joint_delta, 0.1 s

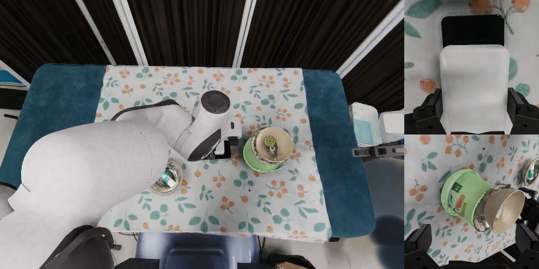R joints 4 11 -46 -120 43 93 61, 442 -433 253, 10 70 -70, -28 70 66, 85. L joints -12 27 -16 -121 14 147 3, 508 -27 60, 0 0 -100, -100 -6 0, 60. Camera 251 -2 828, 36 1 -93, 4 -100 1

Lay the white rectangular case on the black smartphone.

R500500500500500500500501 L489537510517511521491460
